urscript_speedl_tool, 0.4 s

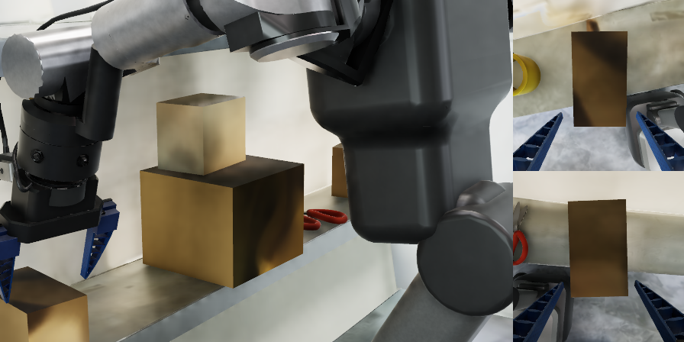R 301 332 1700, -28 95 15, 47 0 89, 101. L -245 346 898, -22 95 23, 70 0 71, 101. Camera 466, 0 23 97, 100 0 0

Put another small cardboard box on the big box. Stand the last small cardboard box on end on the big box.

speedl(in_tool([0.002, 0.000, 0.072, 0.00, -0.01, -0.01]), a=5) # right
rq_move(0) # right
speedl(in_tool([0.002, 0.000, 0.072, 0.00, -0.01, 0.00]), a=5) # left
rq_move(0) # left
